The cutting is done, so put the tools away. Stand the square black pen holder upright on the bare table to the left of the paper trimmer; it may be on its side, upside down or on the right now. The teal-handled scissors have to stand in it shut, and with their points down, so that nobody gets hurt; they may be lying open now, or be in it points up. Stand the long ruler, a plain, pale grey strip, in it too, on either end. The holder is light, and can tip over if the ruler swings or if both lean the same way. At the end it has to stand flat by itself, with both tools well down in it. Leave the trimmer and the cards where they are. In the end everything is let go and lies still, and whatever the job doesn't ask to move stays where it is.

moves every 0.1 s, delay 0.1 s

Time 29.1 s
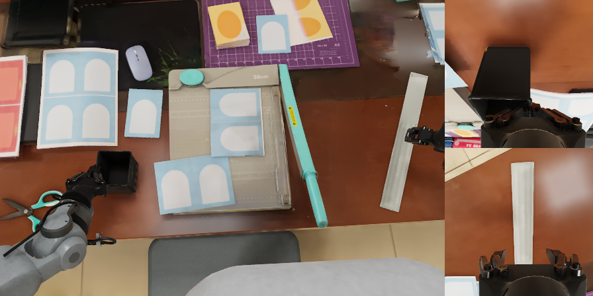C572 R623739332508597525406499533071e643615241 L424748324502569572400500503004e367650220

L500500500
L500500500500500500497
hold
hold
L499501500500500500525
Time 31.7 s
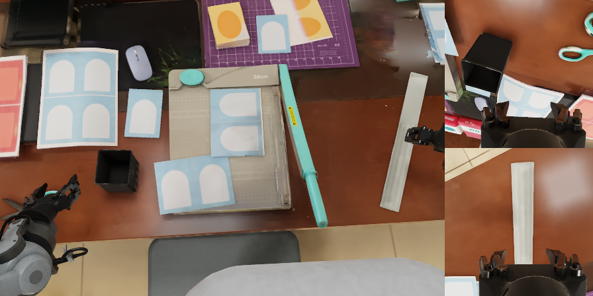C572 R623739332508597525406499533071e643615241 L408729308491574567406515470073e366614218

L476496493496483494500
L479499494496483495500
L479502494495483495500
L482505495494483495500
L482507497494483496500
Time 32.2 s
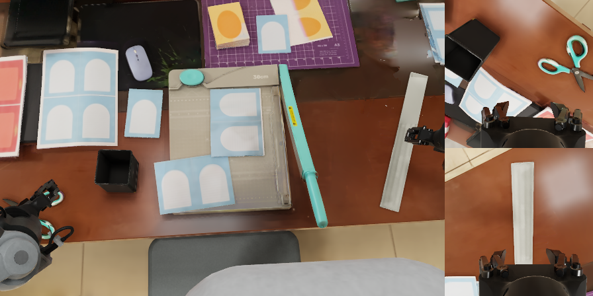C572 R623739332508597525406499533071e643615241 L396730302480582554422520441073e367610216

L486510498495482496500
L487512497495482497500
L489515497494482497500
L490517498494482497500
L492519499494482498500
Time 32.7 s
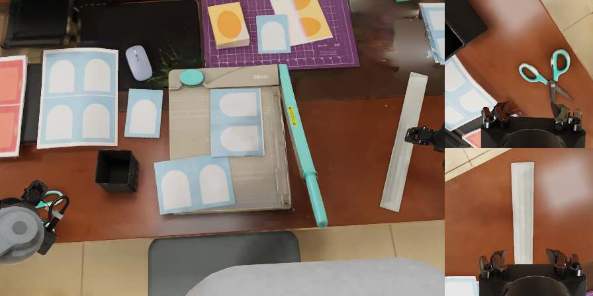C572 R623739332508597525406499533071e643615241 L390736298470589535446515417073e365622217

L493521498494482498500
L495521499494483499500
L495519500495486500500
L498515502497489499500
L498512501498491500500
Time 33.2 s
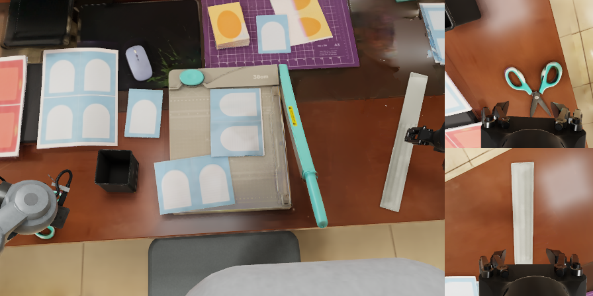C572 R623739332508597525406499533071e643615241 L387746296464592516472505404073e365642221

L499510501498492500500e505526503
L501509501498494500500e505522502
L500508501498495500500
L500507501499496500500
L500506501499496500500
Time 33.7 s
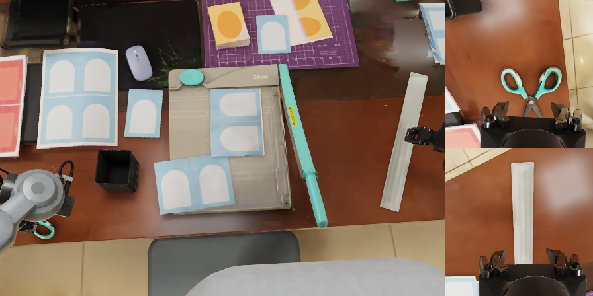C572 R623739332508597525406499533071e643615241 L387751296462592508483502401073e367651223

L500506500499496500500
L500506501499496500500
L500504500
L501502501
hold
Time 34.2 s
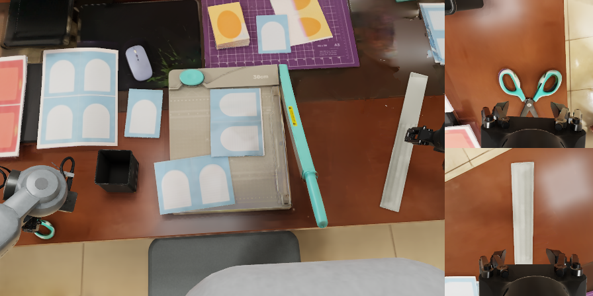C572 R623739332508597525406499533071e643615241 L386753295461592504489500401073e369655224

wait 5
L505510499
L508517499
L509519497
L506515498
L505512498
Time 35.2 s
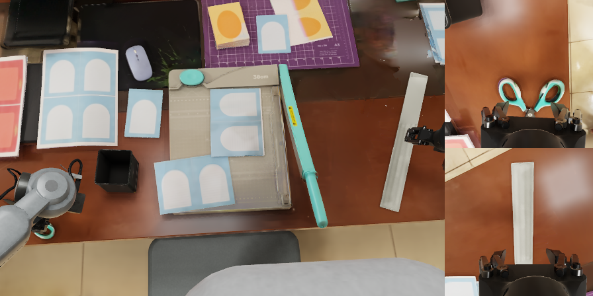C572 R623739332508597525406499533071e643615241 L389759295461592504489500401073e370660225

L503508498
L500507499
L498507500
L498507499
L497506499
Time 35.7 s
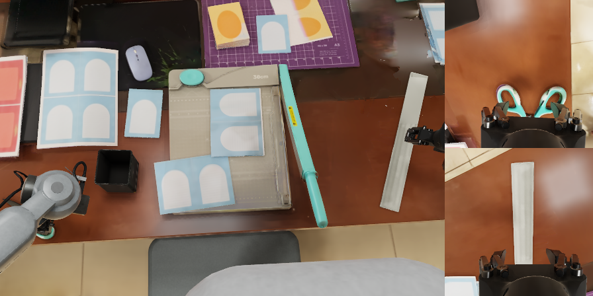C572 R623739332508597525406499533071e643615241 L390763295461592504489500401073e371662226

L498506499
L498506499
L499505499
L500503499
L501502499
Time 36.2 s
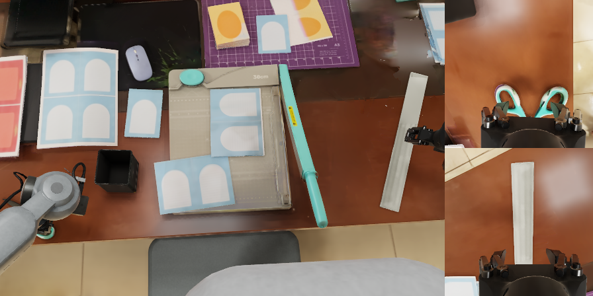C572 R623739332508597525406499533071e643615241 L388765295461592504489500401073e371663225

L501501499
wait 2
L500502499
L499503499
L498504500
L498504500
L499504500
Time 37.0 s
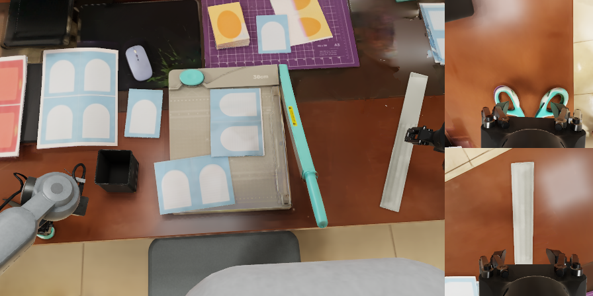C572 R623739332508597525406499533071e643615241 L388766295461592504489500401073e372663225

L499504500
L499504500
L498504500
L499504499
L499504499
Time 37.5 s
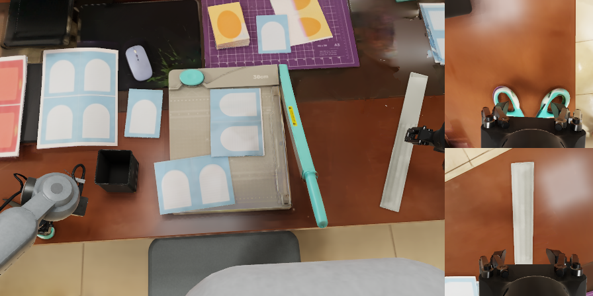C572 R623739332508597525406499533071e643615241 L387768295461592504489500401073e372664225

L499504500
L499504500
L500500500
hold
L500499500
hold
L501498500
L501497500
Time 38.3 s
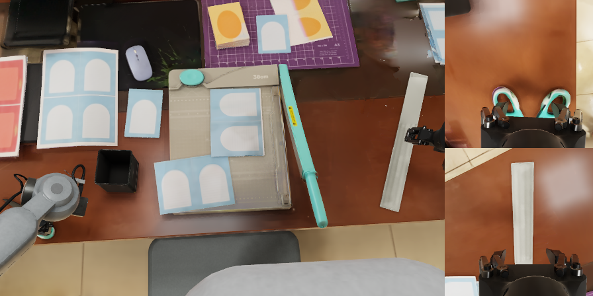C572 R623739332508597525406499533071e643615241 L387768295461592504489500401074e372664225

L501497500500500500460
L500498500500500500460
L499498501500500500460
L500499501501500500460
L499499501501500500467
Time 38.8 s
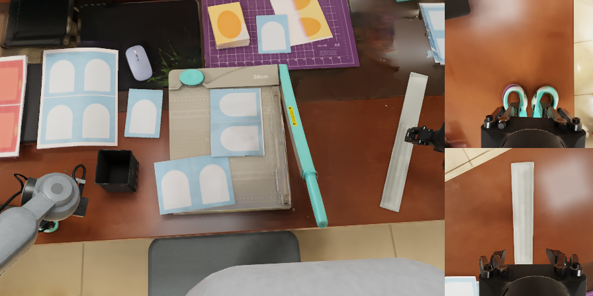C572 R623739332508597525406499533071e643615241 L388768295462592504489500401026e372664225

L499499500500500500482
L499499501500500500482
L499499501500500500482
L499478501
L498458501
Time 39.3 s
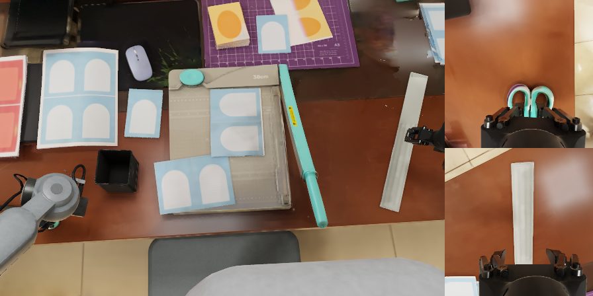C572 R623739332508597525406499533071e643615241 L388767295462592503489499401019e372663225

L499467505
L502489503
L503501498
L501501498
L501501499
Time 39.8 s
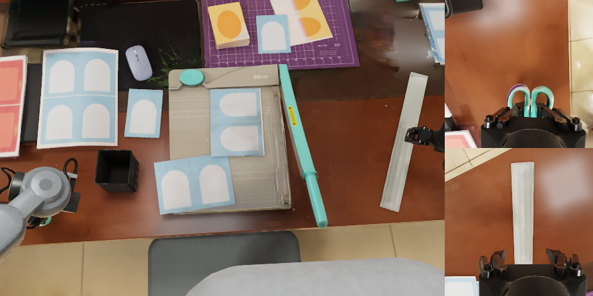C572 R623739332508597525406499533071e643615241 L387757296462592504489500401019e369657224

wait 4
L511482503499498492490
L522463507499496485490
L521451517501496483490
L523455516500497482490
L522459515500497482490
L522461515501496482490
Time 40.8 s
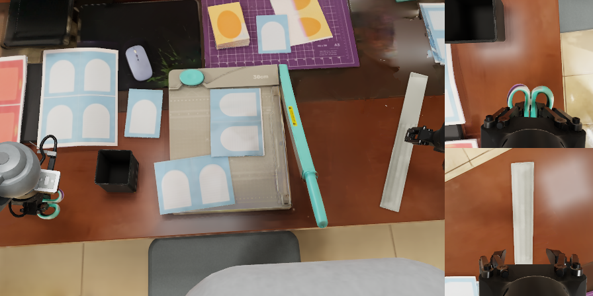C572 R623739332508597525406499533071e643615241 L401738299494600499495499400019e366648223

L522464515500497482490
L521466516500498482490
L522469515500497482490e499493503
L521471514500497482490e499495504
L521473515499498482490
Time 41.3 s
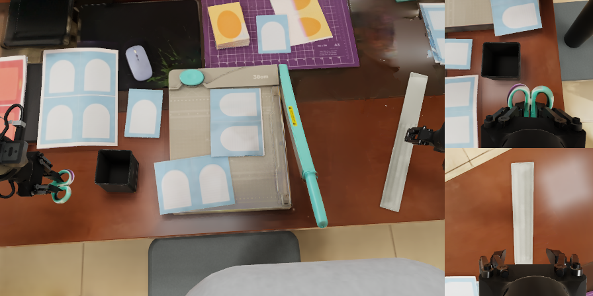C572 R623739332508597525406499533071e643615241 L415721305528596498498499400019e366644224

L522474515499499482490
L525476516499499481490e502507509
L525477515499499481490e502506510
L524480514499499482490
L525481513498499481490
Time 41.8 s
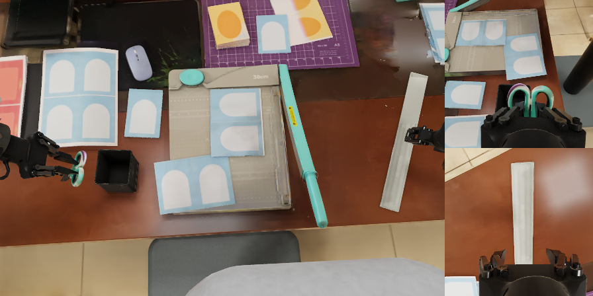C572 R623739332508597525406499533071e643615241 L427710311556582496498497400019e367648227

L525481514498499481490
L525481515498499481490
L518486512499500486490e503504512
L510492509499500491490e500495509
L505495506499499495490
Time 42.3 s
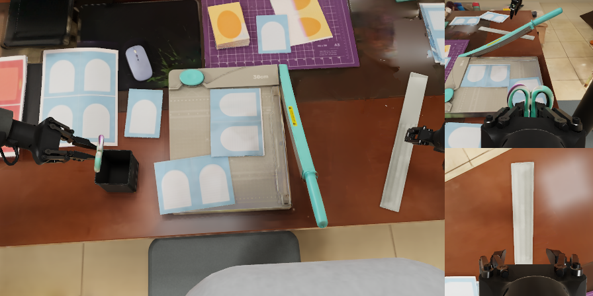C572 R623739332508597525406499533071e643615241 L439702316579561493496494400019e369655233

L505496505500499496490
L506496504500500496490
L505497504500500496490
L504496503500500496490e498493504
L504496503499500496490e498490504
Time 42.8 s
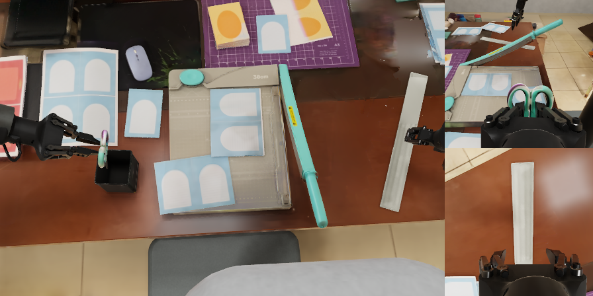C572 R623739332508597525406499533071e643615241 L442700318583555493496494400019e369655235

L501498503
L500499503
L501499502
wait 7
L500514501502500500490
L500529502504500500490
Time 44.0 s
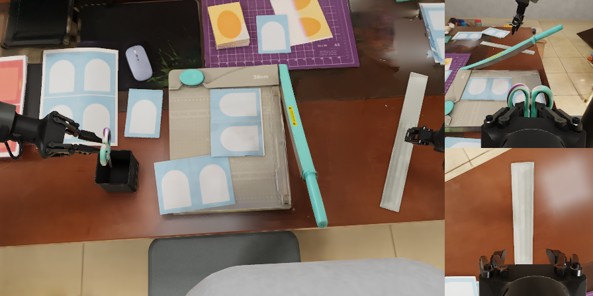C572 R623739332508597525406499533071e643615241 L443700319584553493496494400019e369653236

L500530499
L500530498
L499533500
L499527498e501501504
L499525498e501500504
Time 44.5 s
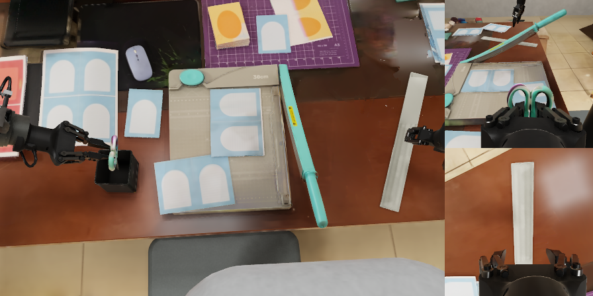C572 R623739332508597525406499533071e643615241 L443714319585553495496497400019e370657237

L497525500
L497527499
L500522499
L500518499
L500515499
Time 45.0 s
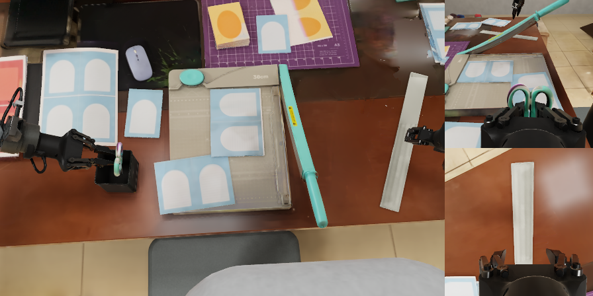C572 R623739332508597525406499533071e643615241 L443725319585553495496497400019e372659239

L500513499
L499508499e499496504
L502505499e498493504
L502503499
L503502499
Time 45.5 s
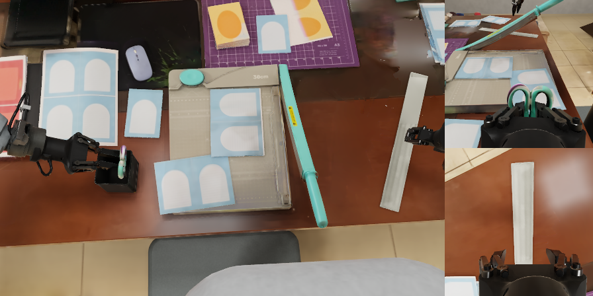C572 R623739332508597525406499533071e643615241 L444730319585553495496496400019e372659240

L504502499
L505502499
L506502498
L504501498
L501501498
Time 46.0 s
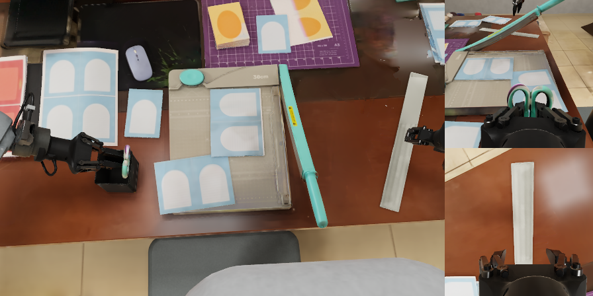C572 R623739332508597525406499533071e643615241 L446730319585553495496497400019e372660241

L500501498
L500501498
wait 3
L500502500
L500504500
L500505500
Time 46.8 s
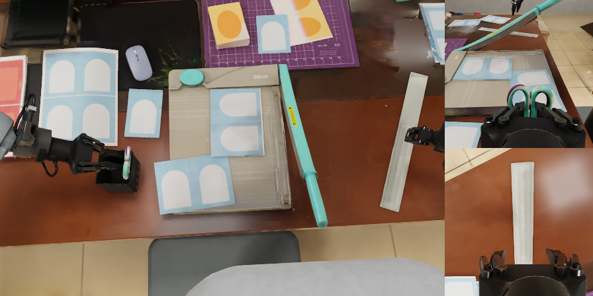C572 R623739332508597525406499533071e643615241 L447731319584553495496497400019e372660240

L500505500
L500504501
L500504501
L500504500
L500505500e499496504
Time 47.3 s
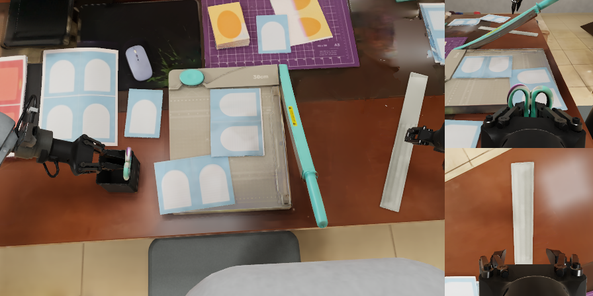C572 R623739332508597525406499533071e643615241 L447732319584553495496497400019e372660241

L500500500
L500500500500500500490
hold
hold
hold
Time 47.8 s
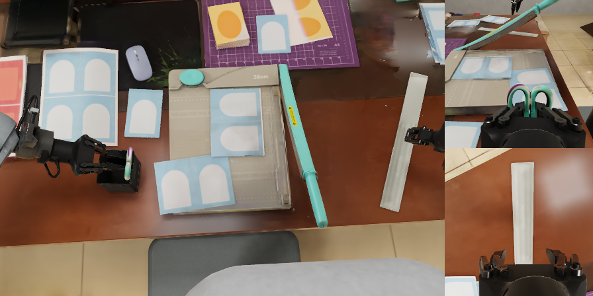C572 R623739332508597525406499533071e643615241 L447732319585553495495497400019e372659242

L500500501500500500514
L500500501500500500509
L500500500500500500507
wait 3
L497498501
L493495501
L487492501
